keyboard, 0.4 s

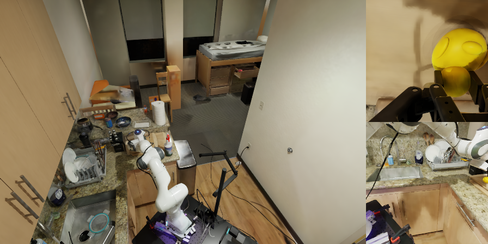R -492 1363 1453, -18 86 47, -93 0 -37, 35. Camera 1614, 0 59 81, 100 0 0

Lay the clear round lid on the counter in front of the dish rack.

> s1 k1 z17
